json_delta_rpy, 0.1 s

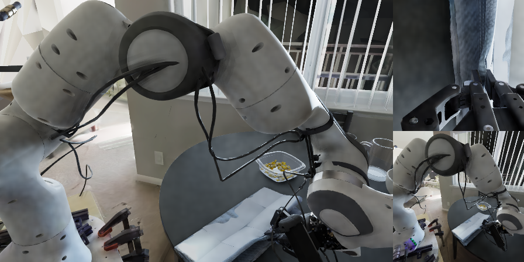R 501 -216 54, -8 69 -72, 0 73 69, 9. Camera 56 -496 594, 52 75 -41, 82 -57 0

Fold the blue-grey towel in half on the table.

{"arm": {"position": {"x": 0.0, "y": -0.6, "z": -1.1}, "grip": 0.00}}
